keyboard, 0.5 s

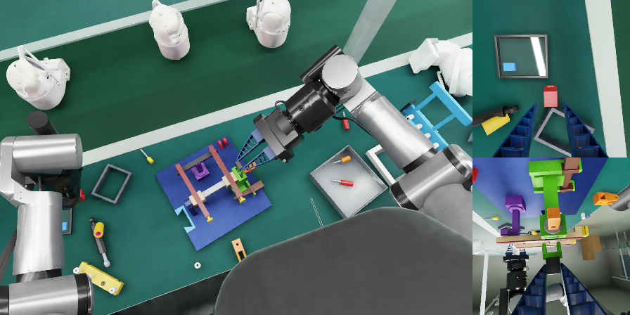R 16 700 235, -73 52 -46, 53 0 -85, 19. L -412 814 194, -25 97 -4, -15 0 99, 38. Camera 878, 0 94 33, 100 0 0

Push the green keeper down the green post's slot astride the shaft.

R> f1 x19 L> x1
